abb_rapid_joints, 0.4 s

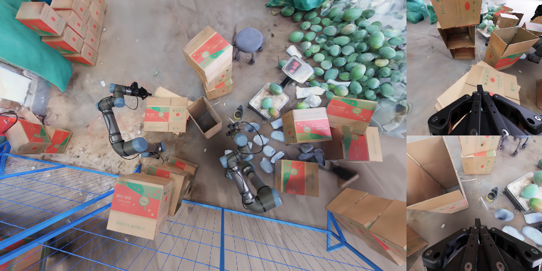R joints -51 -60 -104 -85 86 10, 372 -364 449, 36 19 -91, 48 -88 1, 0. L joints -59 -89 -81 -107 49 94, 548 444 467, 27 -63 -73, -88 -46 7, 0. Camera 137 -322 1641, 12 16 -98, 23 -97 -13
T_ROB_R: MoveAbsJ [-50.6,-59.7,-103.6,-84.6,86.3,9.5], vmax, fine, tool0;
T_ROB_R: g_MoveTo 0.0;
T_ROB_L: MoveAbsJ [-58.8,-88.9,-80.7,-106.5,49.0,93.9], vmax, fine, tool0;
T_ROB_L: g_MoveTo 0.0;

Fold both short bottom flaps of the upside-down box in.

T_ROB_R: MoveAbsJ [-44.1,-62.6,-101.5,-85.0,87.2,8.2], vmax, fine, tool0;
T_ROB_L: MoveAbsJ [-71.9,-97.8,-71.5,-111.7,44.3,100.9], vmax, fine, tool0;
